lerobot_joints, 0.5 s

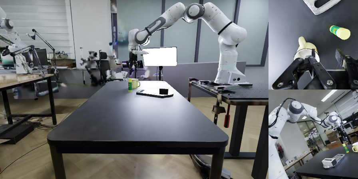R joints -9 44 -5 -83 5 127 35, 710 -158 166, 2 2 -100, 78 63 2, 48. Camera 670 1098 289, 3 -97 -22, -100 -3 -1
{"j1.pos": -9.2, "j2.pos": 44.0, "j3.pos": -4.6, "j4.pos": -82.7, "j5.pos": 5.4, "j6.pos": 127.2, "j7.pos": 35.5, "grip.pos": 56}

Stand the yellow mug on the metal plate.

{"j1.pos": -13.2, "j2.pos": 56.6, "j3.pos": -3.3, "j4.pos": -63.3, "j5.pos": 3.0, "j6.pos": 119.9, "j7.pos": 23.0, "grip.pos": 57}
